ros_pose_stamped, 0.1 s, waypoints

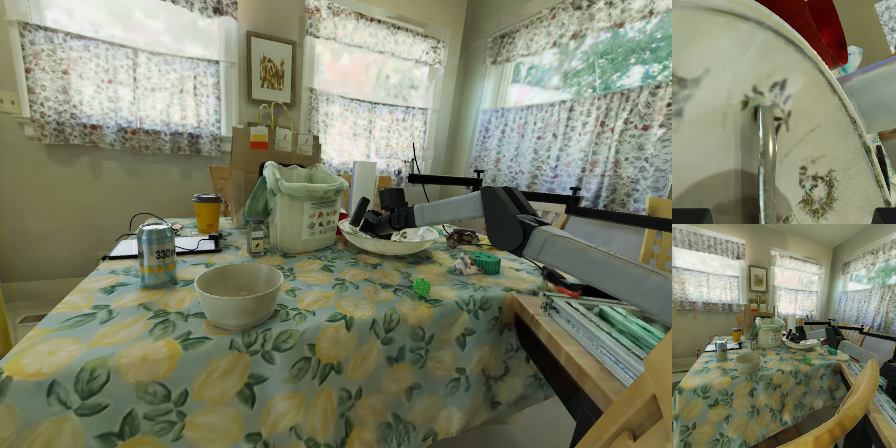R 428 -602 37, 41 -84 -36, -27 -49 83, 25. Camera 445 349 276, 14 -97 -22, -99 -16 7
pose: {position: {x: 0.4279, y: -0.6022, z: 0.0369}, orientation: {x: 0.825, y: -0.009, z: 0.255, w: 0.505}}
gripper: {position: 0.0250}

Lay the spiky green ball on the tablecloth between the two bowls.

pose: {position: {x: 0.4104, y: -0.6019, z: 0.0515}, orientation: {x: 0.811, y: -0.046, z: 0.195, w: 0.550}}
gripper: {position: 0.0260}
